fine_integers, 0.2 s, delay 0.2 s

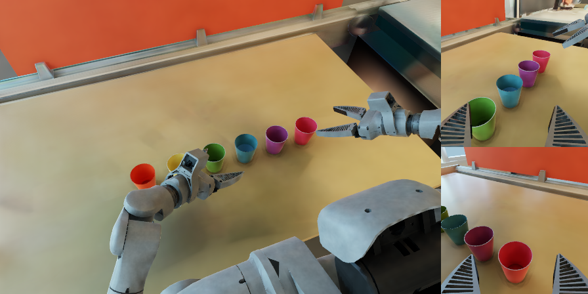R 453 -344 151, 71 47 -53, 55 -84 0, 118. L 409 39 156, 48 -72 -50, -83 -55 -1, 119. Camera -57 209 903, 56 -20 -80, -34 -94 0
45265,-34424,15078,-24225,-7268,-13425,11838,40912,3852,15618,20972,-11355,12152,11882

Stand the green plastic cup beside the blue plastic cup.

45271,-34436,15085,-24238,-7264,-13409,12000,36682,3027,16240,20928,-11154,12009,11964
